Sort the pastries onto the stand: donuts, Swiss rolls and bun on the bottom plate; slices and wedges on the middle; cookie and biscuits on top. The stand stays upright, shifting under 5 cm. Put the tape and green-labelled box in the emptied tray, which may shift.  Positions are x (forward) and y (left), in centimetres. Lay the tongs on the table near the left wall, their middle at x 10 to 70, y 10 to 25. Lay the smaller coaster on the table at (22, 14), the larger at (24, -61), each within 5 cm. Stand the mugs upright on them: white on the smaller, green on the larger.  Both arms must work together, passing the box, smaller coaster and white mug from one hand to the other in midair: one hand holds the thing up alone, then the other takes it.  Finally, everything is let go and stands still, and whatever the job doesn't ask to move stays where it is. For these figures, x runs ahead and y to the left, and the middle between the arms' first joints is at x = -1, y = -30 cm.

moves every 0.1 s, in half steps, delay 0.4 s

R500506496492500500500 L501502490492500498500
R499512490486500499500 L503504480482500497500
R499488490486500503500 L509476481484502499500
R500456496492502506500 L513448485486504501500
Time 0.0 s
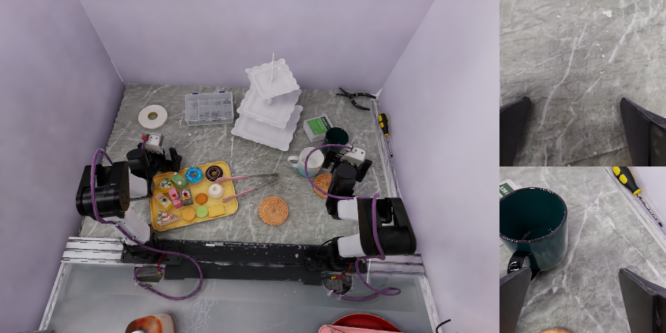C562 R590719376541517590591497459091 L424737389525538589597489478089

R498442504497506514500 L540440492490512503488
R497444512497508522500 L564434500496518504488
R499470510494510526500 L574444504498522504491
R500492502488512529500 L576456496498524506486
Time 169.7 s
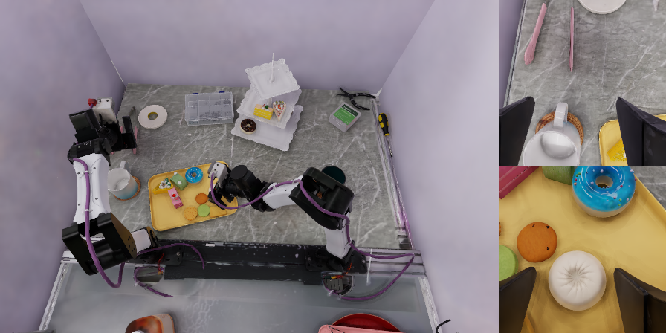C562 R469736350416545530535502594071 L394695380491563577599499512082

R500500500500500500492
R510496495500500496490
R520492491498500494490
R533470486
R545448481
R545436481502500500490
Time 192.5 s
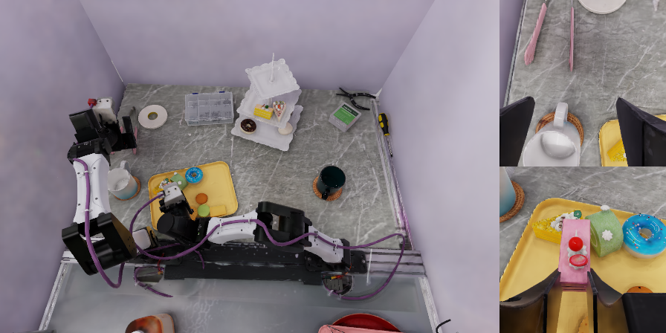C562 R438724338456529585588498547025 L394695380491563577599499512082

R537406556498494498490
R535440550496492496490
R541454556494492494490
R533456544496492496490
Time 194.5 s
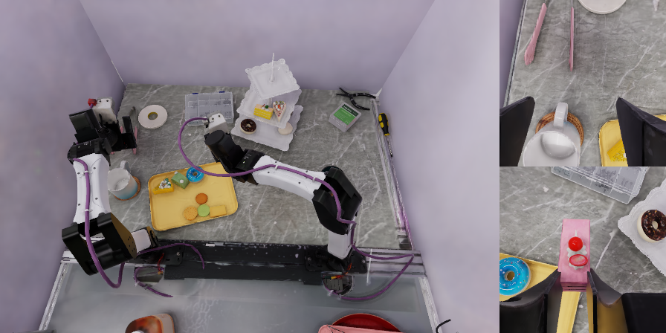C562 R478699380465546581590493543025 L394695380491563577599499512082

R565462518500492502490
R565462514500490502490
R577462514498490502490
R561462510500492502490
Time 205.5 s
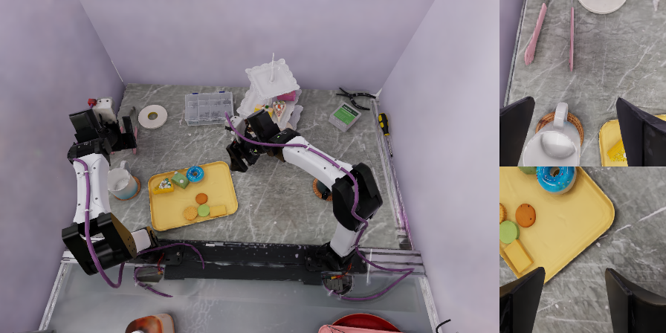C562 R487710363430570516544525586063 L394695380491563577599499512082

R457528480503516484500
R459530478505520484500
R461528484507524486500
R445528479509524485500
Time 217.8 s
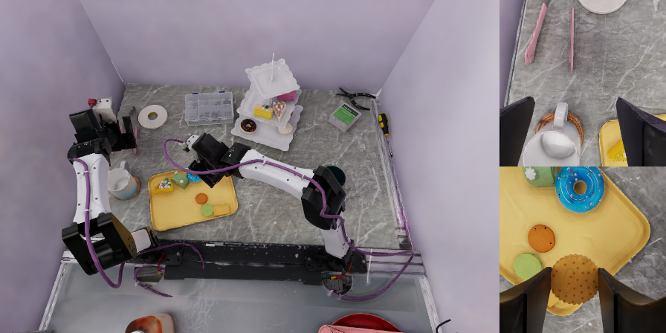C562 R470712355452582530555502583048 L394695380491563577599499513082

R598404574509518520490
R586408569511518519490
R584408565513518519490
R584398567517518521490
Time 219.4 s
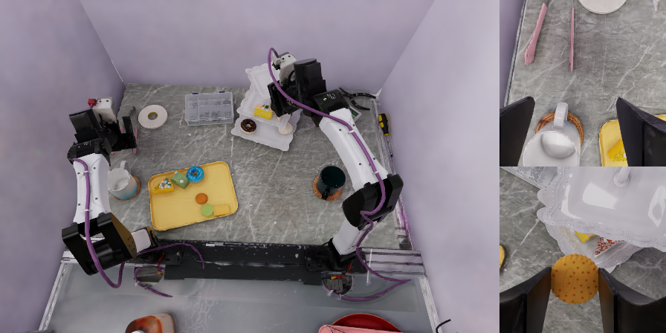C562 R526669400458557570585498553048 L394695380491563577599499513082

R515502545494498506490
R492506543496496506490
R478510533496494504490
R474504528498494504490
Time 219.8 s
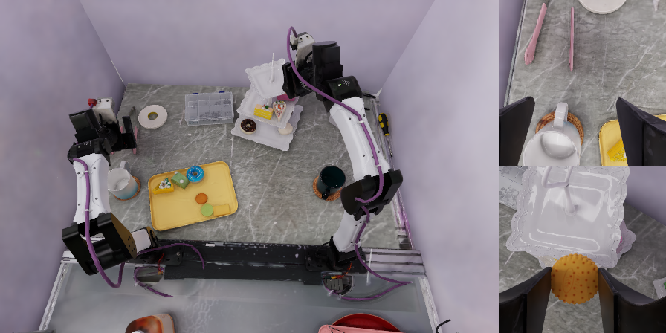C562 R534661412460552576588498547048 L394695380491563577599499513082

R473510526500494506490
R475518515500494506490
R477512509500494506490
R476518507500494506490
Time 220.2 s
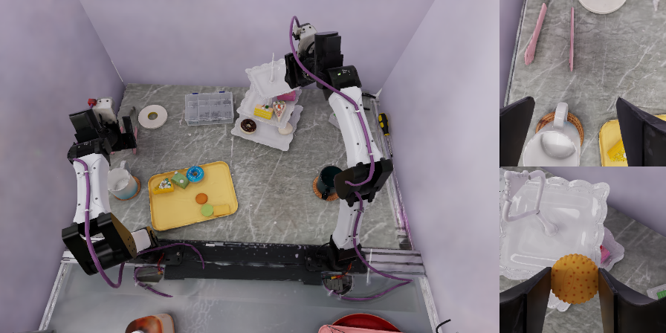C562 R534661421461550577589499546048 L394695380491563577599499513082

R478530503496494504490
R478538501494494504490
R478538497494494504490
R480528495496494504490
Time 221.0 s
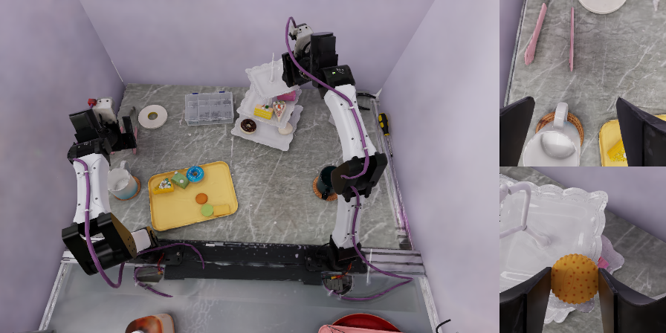C562 R534667424461552576589499546048 L394695380491563577599499513082

R481502487498494506490
R483500485498494504490
R483500483498494504490
R483500483498494504516
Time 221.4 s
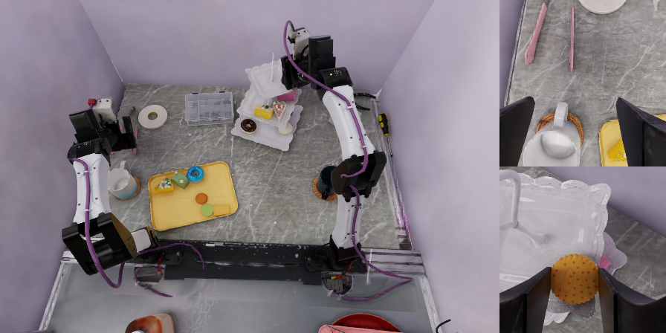C562 R533670425461552576589499547048 L394695380491563577599499513082

R483500483498494504516
R485500483498494504514
R489488487500496504500
R489482489502496504500
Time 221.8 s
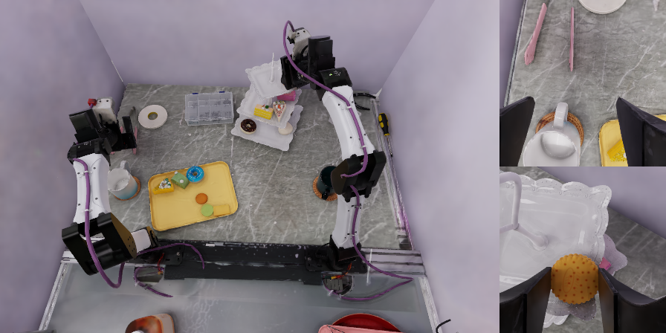C562 R533670425460552576588499547049 L394695380491563577599499513082

R489482491
R491484490
R492486492
R494490494
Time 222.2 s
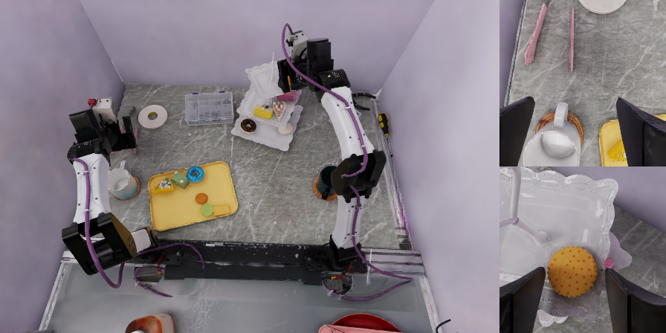C562 R533672424460553574588500548063 L394695380491563577599499513082

R496498498
R506504504
R515508509498506498500
R515508509498506498500
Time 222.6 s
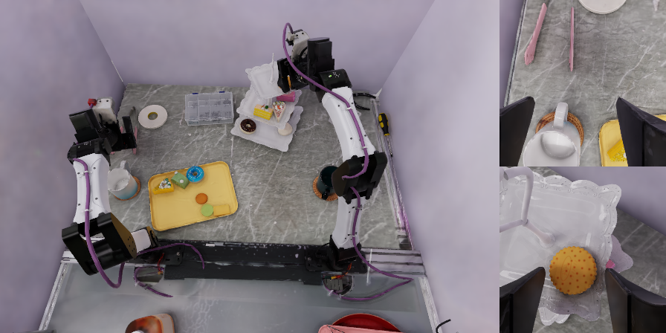C562 R530669422457552574587501550063 L394695380491563577599499513082

R515508509
R515506509
R512506507
R508504508
R506504508
R504506506
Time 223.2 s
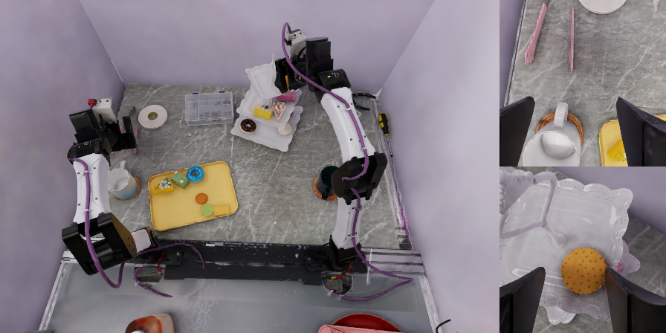C562 R529669422456552573586502551063 L394695380491563577599499513082

R502510506
R502514506
R500514506
R500512504
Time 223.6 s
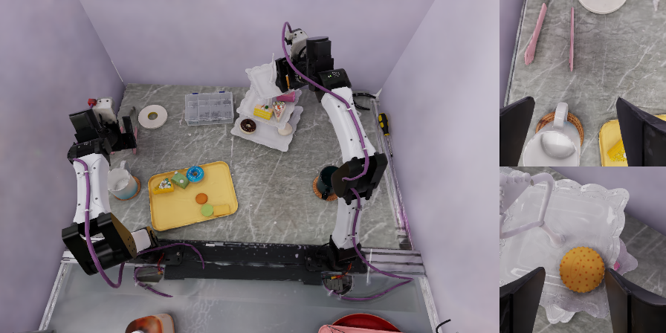C562 R530668422457551574587501550063 L394695380491563577599499513082

R500508502
hold
hold
hold
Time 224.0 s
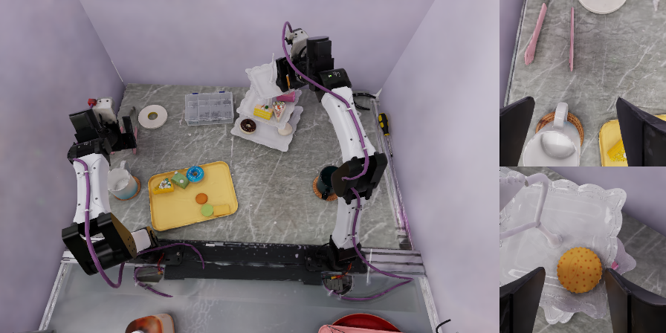C562 R530669423457552574587501549063 L394695380491563577599499513082

R502498492498500500500 L510502499500510500500
R503496486494500498500 L518506497498522500500
R503474486496498500500 L530512494498538502500
R505450486502498500500 L539518490498550500500
R515446475 L545524483500558500495
R524458457504498502500 L549530477500562498495
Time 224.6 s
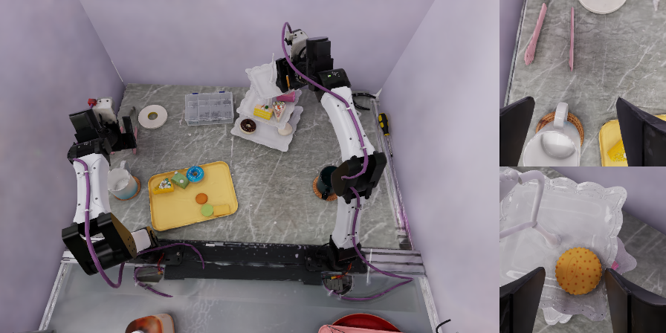C562 R530670422458553573587501549063 L395695380492563577599500511082

R545486439496504498500 L552538471498560498493
R562488424496508498500 L554540469498558498500
R562474430500510500500 L552536471498550498500
R567480438502512498500 L550538469498548496500
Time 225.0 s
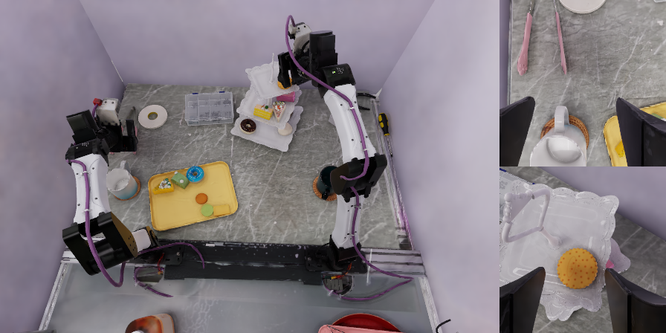C562 R532664422458552575588501548063 L398696380507562578599502490078

R567496448500516498500 L550538467498544496500
R573518450496518496500 L552542463498544496500
R556514463496514496500 L546536467498536494500
R556510461498516498500 L548534467500536494495
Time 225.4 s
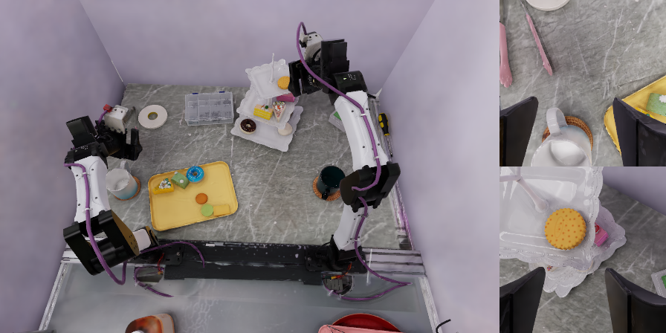C562 R542665412463556574590502543063 L403700377523562575595504468075

R555510455500516498500 L550532465500538492495
R563522440496518498500 L556536461500542492500
R553508451500516498500 L548528463500534492500
R549506455500516498500 L550530463501534490500
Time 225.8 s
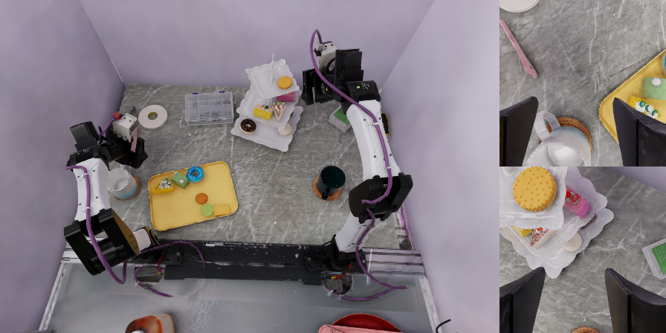C562 R552669407470560574594503535063 L407704374534563570588505453074

R547516451500516498500 L554532461503536490500
R555532441494518496500 L558534457503540488500
R547524449496516498500 L550524463503534488500
R543520451498516498500 L552524463503534488500
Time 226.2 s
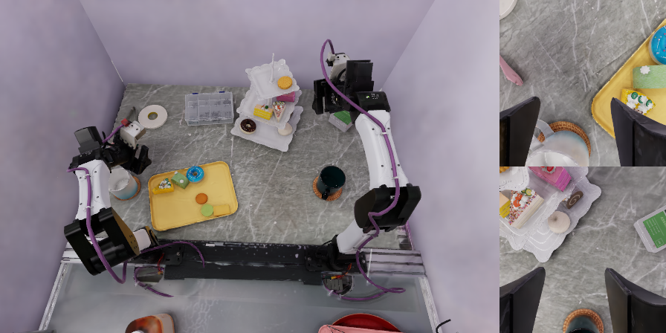C562 R561673399478563574596503527063 L412708371543563565581506441071

R543528445496516498500 L554530461503536486500
R548540433494518496500 L557540455503538484500
R539530448496516496500 L552534459501532484500
R535528448498516496500 L552534459497530482500
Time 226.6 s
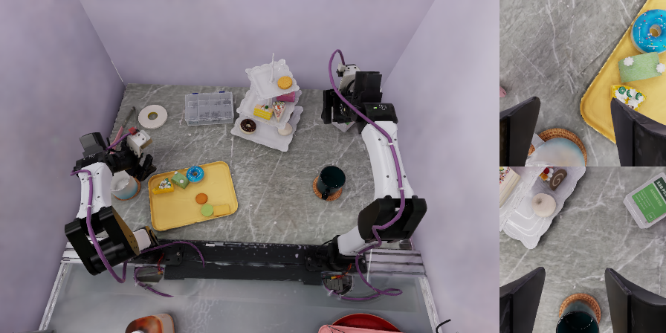C562 R569678392485567573598503518063 L416712368552561560571508430071

R535532446498516498500 L552532459497528480500
R542548433494518498500 L555538455495528478500
R535536446496516498500 L552532457493522478500
R529534448496514498500 L546524463493518480500
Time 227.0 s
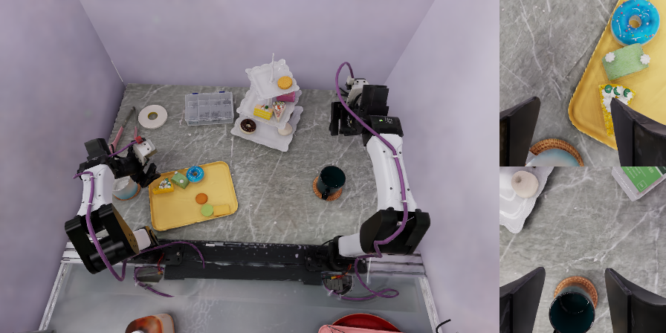C562 R575683384492570571600502509063 L420717364560559554561509421071

R521534453496512498500 L540514470493512480500
R523542449494512498500 L540514470491510480500
R521536453496512498500 L540514468491510480500
R518530461498510498500 L538512470491510480500
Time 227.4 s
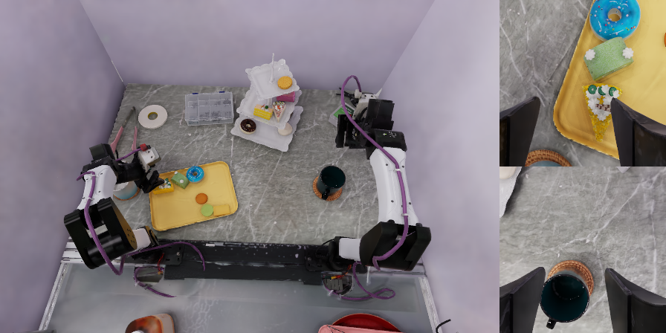C562 R581689375498573569600502501063 L423721361566558548554508416071

R510520473500506498500 L535508474491508482500
R509518477500504498500 L533506476491506482500
R507516482500504498500 L533504476491506482500
R507520480 L531504476491506482500
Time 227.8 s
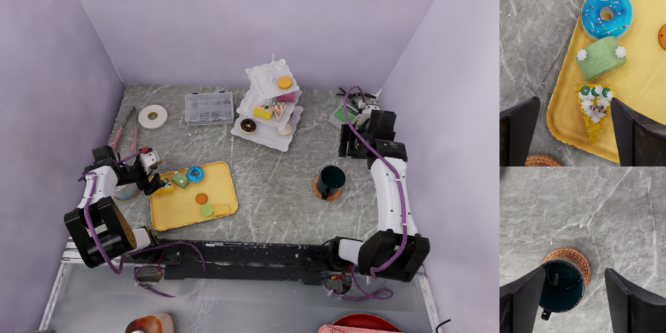C562 R584695368502575566600502495063 L425723359567558546552507415071

R505520478498504500500 L531504476491506482500
R505518478 L527504478491504484500
R505518480498504500500 L519502485495502488500
R503516480 L512498491498502494500
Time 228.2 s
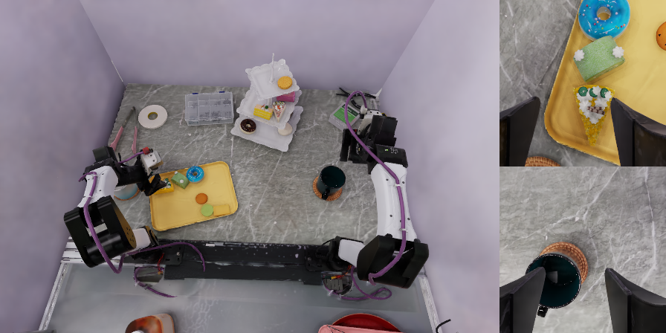C562 R585697366503576565600502493063 L425723359568557545551506414071

R501514484 L504496498
R499512488
R499510490 L498498502
R499510490 L496498504
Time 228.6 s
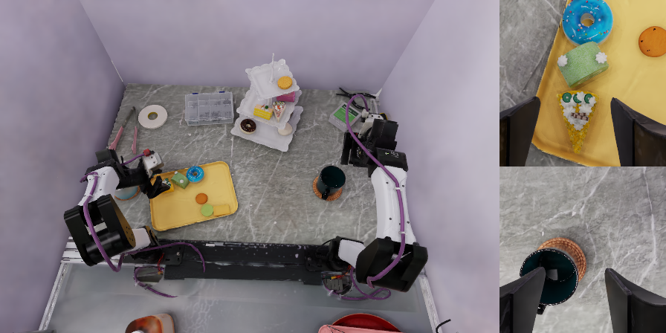C562 R586698364504576564600502491063 L429724356573554542550499413071

R499508490 L496498504
R499510490 L496498504
R500506492 L496498504
R500502496 L496498504
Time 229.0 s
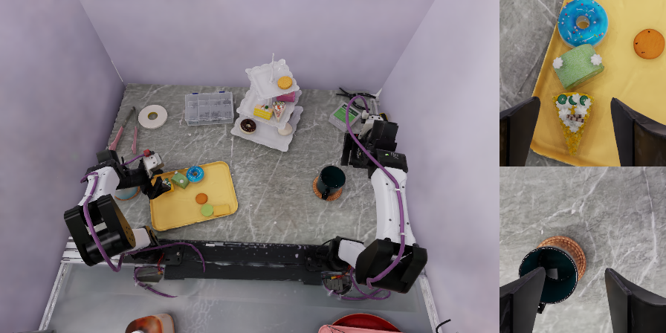C562 R586698363504576564600502491063 L429724356574554541550499413071

L496498504
L496498504
L496498504
L496498504
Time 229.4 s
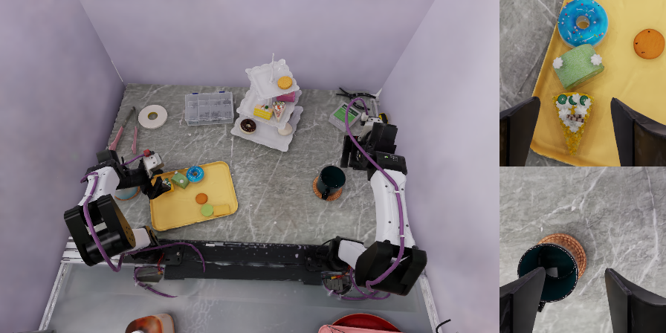C562 R586700362504577564600502491063 L429724356574554541550499413071

L496498504
L494506508504500504500
L491514515508500506500
L491528513508500504500
L492540508
L496548498
L500540494
L500532494498500500500
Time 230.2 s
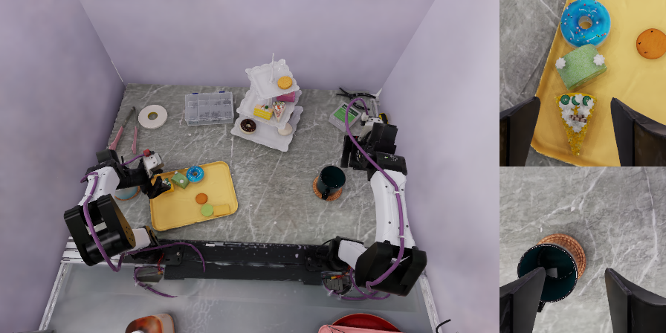C562 R586699362505576564600502491063 L429724358573554543549502413071

L500528494
L501532490
L503534488
L503534484494498498500
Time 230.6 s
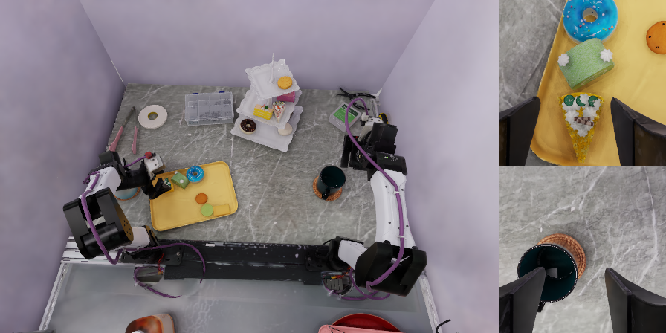C562 R586699362505576564600502491063 L428728358573554542549503413071

L503532484494498496500
L503526486494498496500
L503522486
L503516488
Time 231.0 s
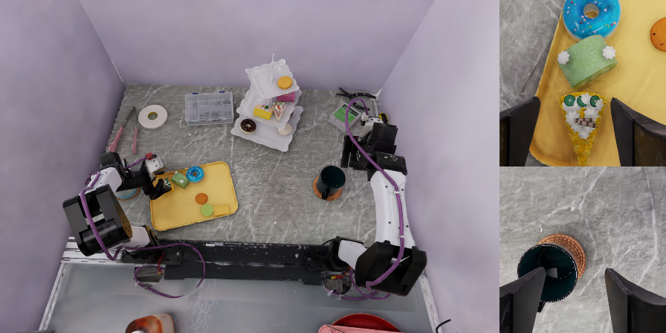C562 R586699362505576564600502491063 L428731358573554542548503413071

L503516488
L503516488
L503516486
L501512488
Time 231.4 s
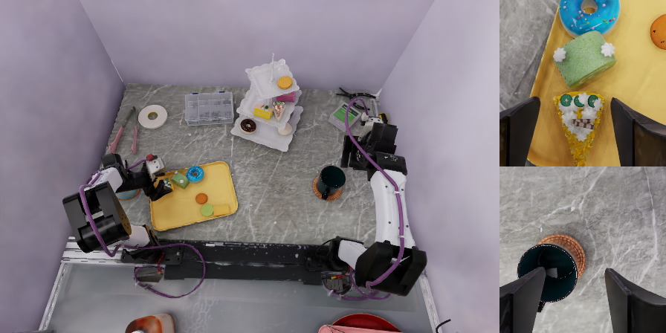C562 R586699362505576564600502491063 L428732358573554541548501412071

L500506494
hold
hold
hold
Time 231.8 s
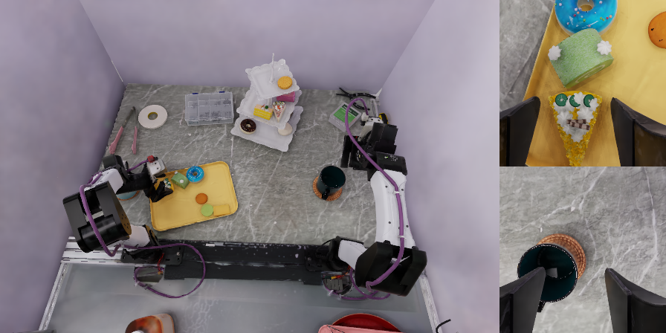C562 R586699362505576564600502491063 L429734356574554541549500413071

hold
L500500500500500500460
L500500500500500500460
L500500500500500500470
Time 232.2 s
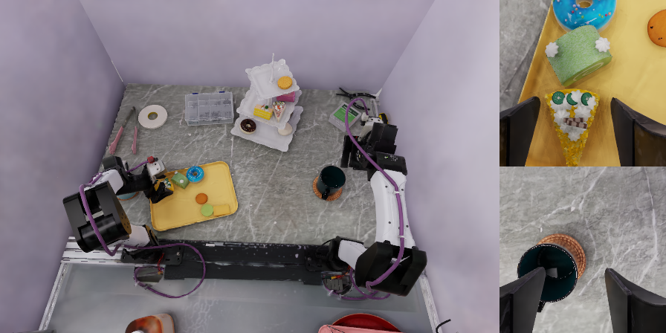C562 R586699362505576564600502491063 L429734356574554541549500413071

L500500500500500500484
L500500500500500500485
L500500500500500500485
L504490492496500498490
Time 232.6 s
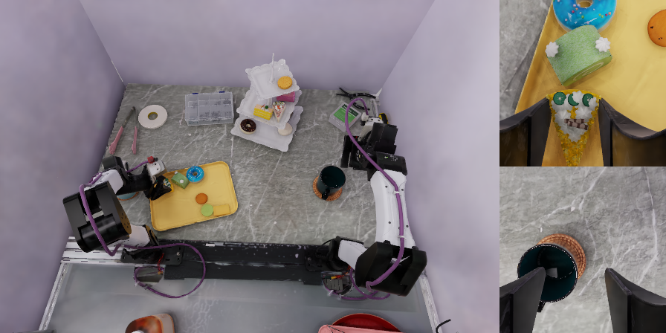C562 R586699362505576564600502491063 L429734356574554541549500413044

L507480486492500496490
L507458488492500496490
L504436494496500498490
L496428506504500502490
L493430514508500506490
L497452510506500504490
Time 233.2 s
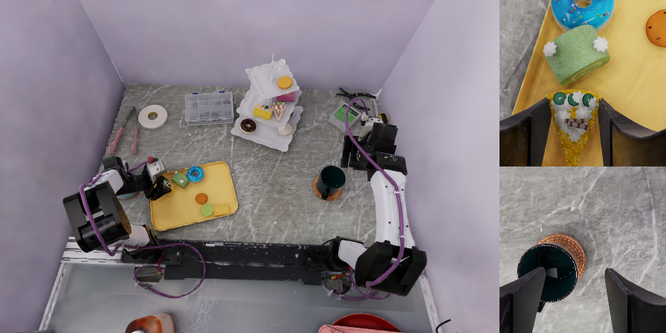C562 R586699362505576564600502491063 L429734355574554540549497413044

L498468506
L498476506
L498478506
L496478508
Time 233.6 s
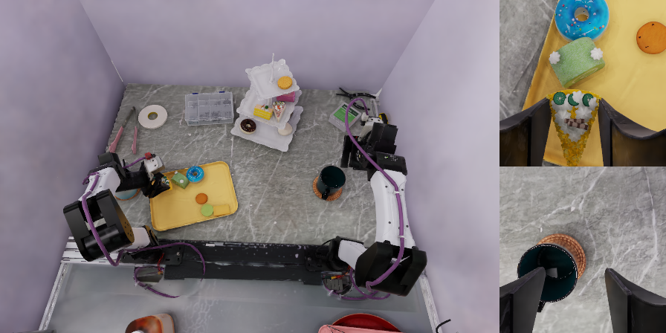C562 R586699362505576564600502491063 L429726356574554541549499413044

L496478508
L496480508
L498486506
L500494502
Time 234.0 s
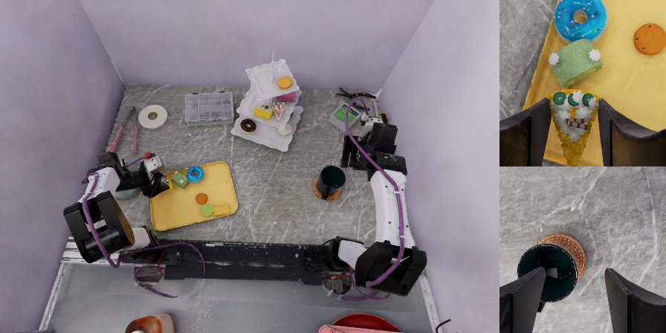C562 R586699362505576564600502491063 L429726355574554540549498413044

hold
hold
hold
hold
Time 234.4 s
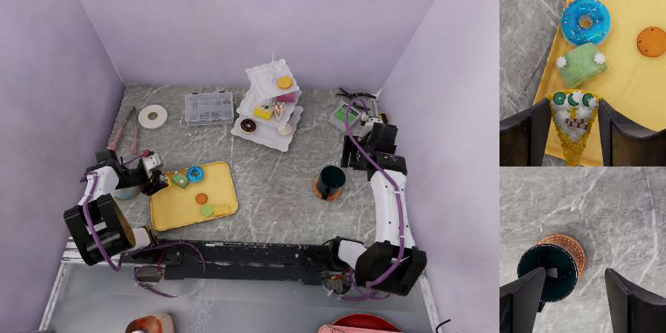C562 R586699362505576564600502491063 L429723356573554542549501413044

L504486504496496494490
L508470506491494490490
L530440538491496480490
L552418567492498470490
L567424580492502466490
L565444580490502467490
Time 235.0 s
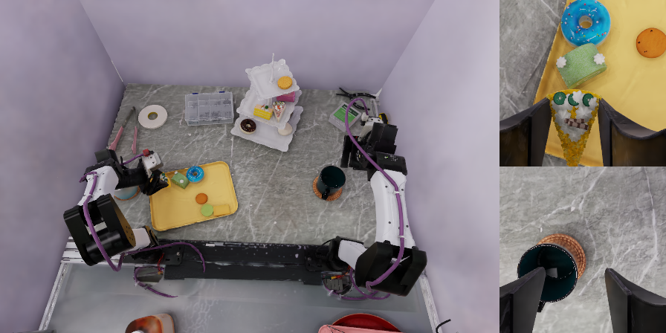C562 R586699362505576564600502491063 L428722357573554542551498414044

L559464577488502469490
L544476560493502476490
L544472564499504480490
L548468567503504482490
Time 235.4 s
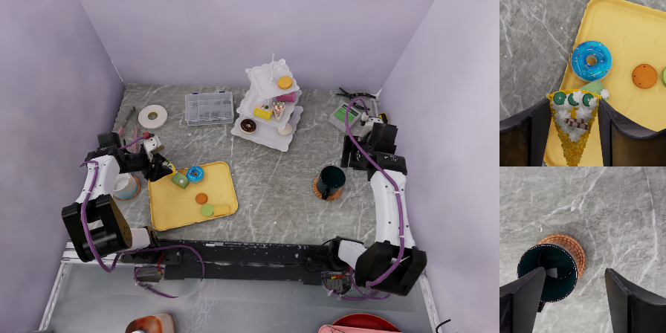C562 R586699362505576564600502491063 L436711367579547539549491413044

L557464579507506482490
L548472565507506486490
L548472565509506485490
L552468565509506487490
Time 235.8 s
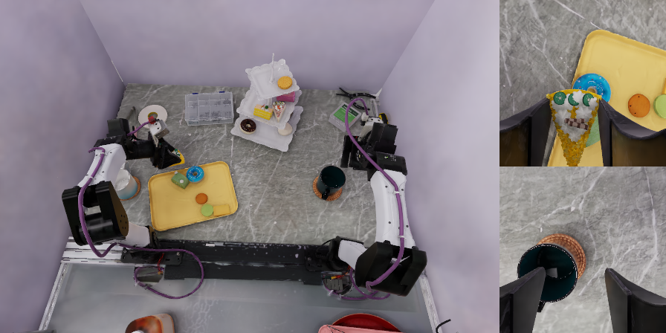C562 R586699362505576564600502491063 L443707375584542536546482413044

L564464572511508485490
L554470559511506489490
L548472563513504489490
L544472572516502491490
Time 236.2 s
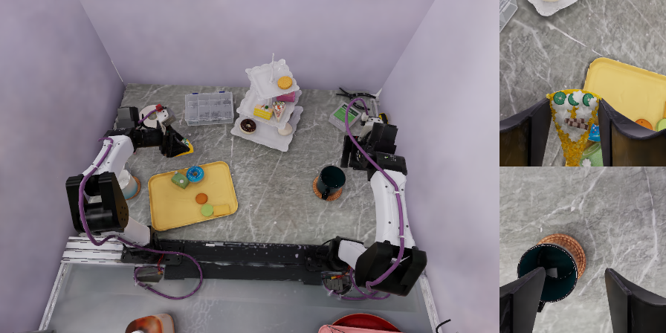C562 R586699362505576564600502491063 L450703383587536534543480412044

L551468585520502493490
L544474572518502495490
L542474570520500495490
L542472576520496493490
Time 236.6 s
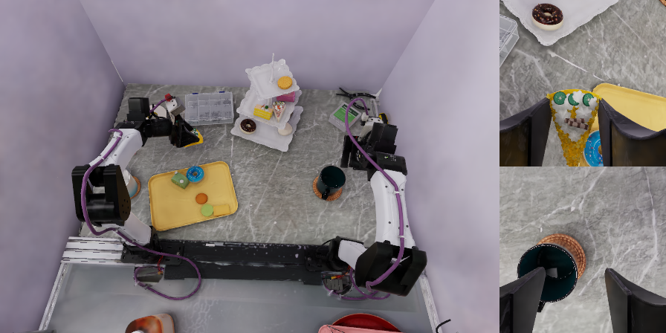C562 R586699362505576564600502491063 L458699391589531532539481410044

L549470589524496493490
L542478576520496495490
L544476574522494495490
L546470573522492493490
